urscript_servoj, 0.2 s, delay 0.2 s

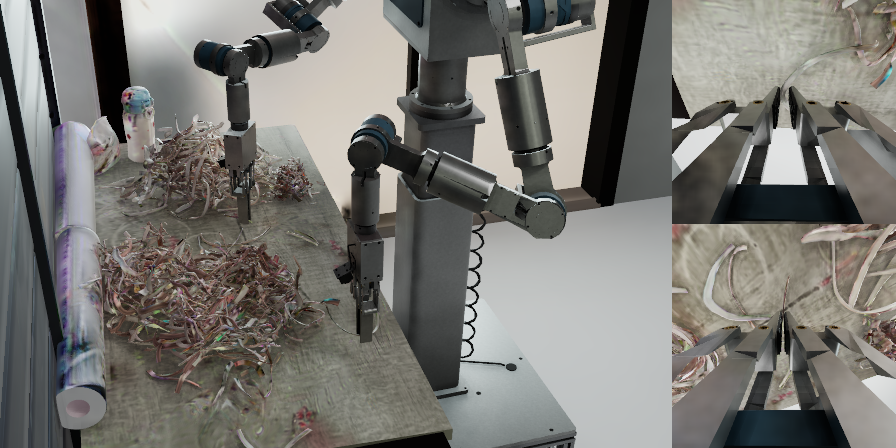R joints 142 -100 -129 -51 25 98 69, 413 -68 41, 0 1 -100, -54 -84 -1, 2. L joints -82 -68 111 -125 -18 109 -31, 293 430 65, -1 0 -100, -1 -100 0, 11. Torso joints 155. Base. Camera 715 1717 1109, -24 -82 -52, -96 28 0
servoj([2.4799, -1.7373, -2.2458, -0.8848, 0.4362, 1.7061, 1.2034]) # right
rq_move(248) # right
servoj([-1.4325, -1.1878, 1.9450, -2.1854, -0.3181, 1.8986, -0.5378]) # left
rq_move(224) # left
set_torso([0.155])
set_base([0.000, 0.000, 0.0000])

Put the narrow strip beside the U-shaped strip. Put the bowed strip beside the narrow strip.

servoj([2.5087, -1.7534, -2.2384, -0.7435, 0.4319, 1.6115, 1.1950]) # right
rq_move(255) # right
rq_move(255) # left
set_base([0.000, 0.000, 0.0001])
